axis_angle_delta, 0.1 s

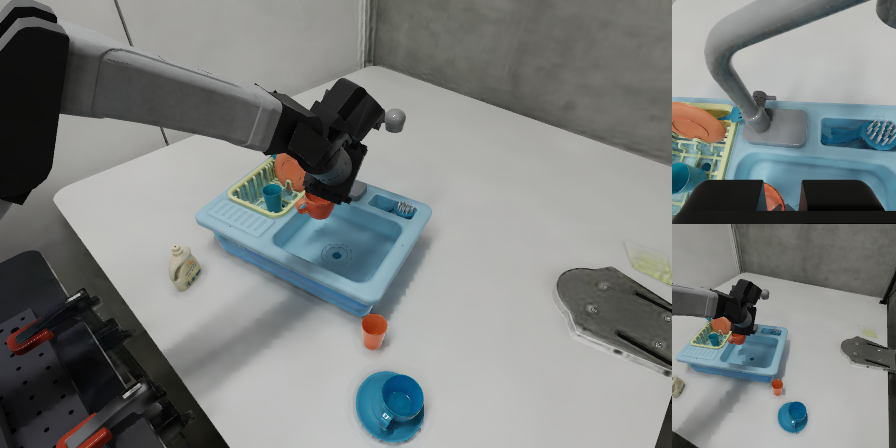R 577 -36 155, 63 36 -69, 35 -92 -15, 2. Camera 214 -394 568, 53 51 -68, 70 -72 0

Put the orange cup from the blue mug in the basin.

position: 2.1 1.1 -2.1; rotation: -0.13 -0.73 0.67 3.5; gripper: 0.0
